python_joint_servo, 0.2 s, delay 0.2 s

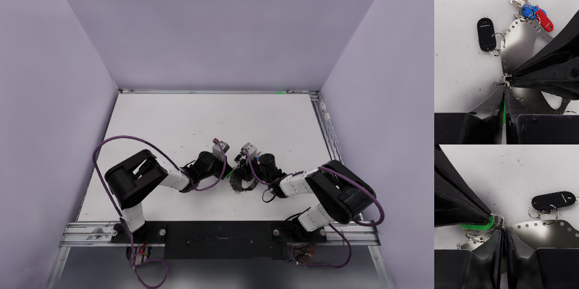R joints 31 90 17 42 -17 3, 260 -85 24, 55 68 -48, 69 -70 -19, 2. L joints -50 106 37 44 5 -24, 262 -50 36, 51 -74 -43, -64 -66 39, 3. Camera -110 11 854, 52 -1 -86, -1 -100 0
right.servo_j([0.548, 1.569, 0.305, 0.738, -0.291, 0.054])
right.gripper.move(0.002)
left.servo_j([-0.869, 1.854, 0.644, 0.772, 0.089, -0.410])
left.gripper.move(0.003)

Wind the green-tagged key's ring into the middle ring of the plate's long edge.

right.servo_j([0.545, 1.545, 0.356, 0.581, -0.304, 0.031])
right.gripper.move(0.000)
left.servo_j([-0.878, 1.860, 0.650, 0.767, 0.070, -0.415])
left.gripper.move(0.000)
